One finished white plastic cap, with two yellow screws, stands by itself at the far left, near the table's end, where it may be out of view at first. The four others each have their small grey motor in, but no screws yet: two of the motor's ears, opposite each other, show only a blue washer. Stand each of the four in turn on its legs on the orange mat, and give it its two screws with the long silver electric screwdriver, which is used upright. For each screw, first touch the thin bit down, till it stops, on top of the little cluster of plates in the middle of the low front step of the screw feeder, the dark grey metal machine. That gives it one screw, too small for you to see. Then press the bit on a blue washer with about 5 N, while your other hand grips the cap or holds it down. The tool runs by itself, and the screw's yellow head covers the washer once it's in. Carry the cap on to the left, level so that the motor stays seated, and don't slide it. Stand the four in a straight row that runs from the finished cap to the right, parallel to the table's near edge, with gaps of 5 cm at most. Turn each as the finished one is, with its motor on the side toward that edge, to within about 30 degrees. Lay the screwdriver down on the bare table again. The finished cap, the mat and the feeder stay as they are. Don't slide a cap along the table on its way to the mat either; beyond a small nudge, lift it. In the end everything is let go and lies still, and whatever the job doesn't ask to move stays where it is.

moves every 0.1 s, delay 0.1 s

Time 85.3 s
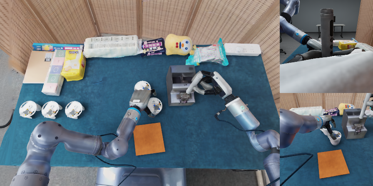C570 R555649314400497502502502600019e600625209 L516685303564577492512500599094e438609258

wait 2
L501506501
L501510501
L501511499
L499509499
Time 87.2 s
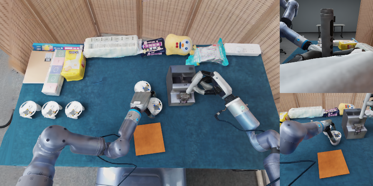C570 R555649314400497502502502600019e600625209 L516692304564577493511500599084e440614256

L499501500500500500480
L499500500500500500480
L499500500500500500480
R494498493 L499496499500501500490
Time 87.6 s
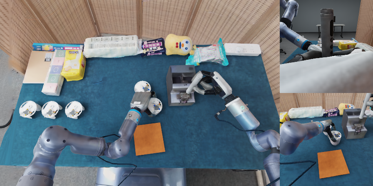C570 R555649314400497502502502600019e601625208 L516692304564577493511499599084e439613256

R488495486500498500490 L499491499500503500490
R482500477500495500490 L499488495500506500490
R480503474500494500490 L498487491500508500490
R483504478500495500490 L498490491501507501490
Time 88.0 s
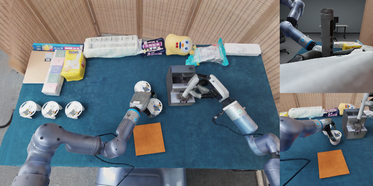C570 R548647306400496496496501600019e602626204 L516689301563576487519501598084e436610258

R482503478500495500490 L498492487501509501490
R479504474499494499490 L498494481500511500490
R479505474499494499490 L496495481500511499490
R481504475500494500490 L496496480501511500490
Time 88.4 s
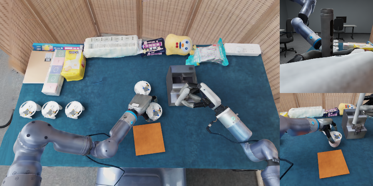C570 R539648296401496487487501599019e602626199 L515686294561577479532501595084e430606258

R480505474500494500490 L497497479501512500490
R479504475500494500490 L498498480500511500490
R479504475500494500490 L496499480501511500490
R478504473500494500490 L497498478501512500490
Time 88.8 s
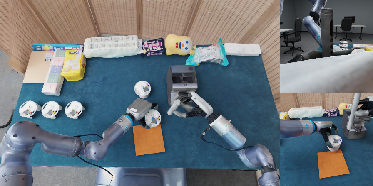C570 R530649287402496479478501598019e602627195 L513686285556577469547500588084e423603257

R479504475499494500490 L497499480500511500490
R480504475499494500490 L497499480500511500490
R479505474500494499490 L496501478501512500490
R479504475500495499490 L497501480501511500490
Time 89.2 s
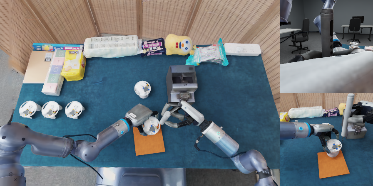C570 R521650276405497470469501595019e602628192 L511686276551577460561501579084e418602256

R481503478500495500490 L497502482501510500490
R484504480500495500490 L498502484501509500490
R486503483500496500490 L498503486501509500490
R489502487500497500490 L498502490501506500490
